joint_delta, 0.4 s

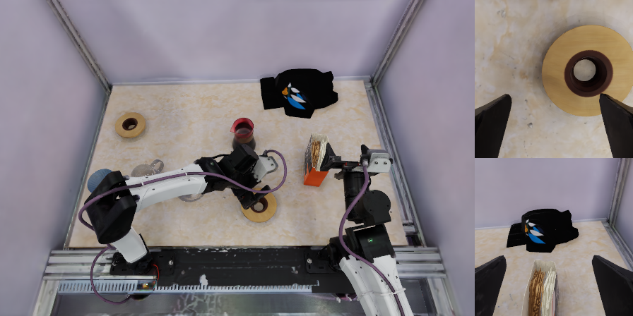R joints 12 13 22 4 15 0, 243 -298 284, 98 -5 19, -4 -100 -7, 91. L joints -57 97 66 -25 3 5, 214 -36 83, 25 -51 -82, -89 -45 0, 91. Camera -157 -31 955, 49 3 -87, 0 -100 -4

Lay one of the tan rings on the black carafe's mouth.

L499537477560502503471
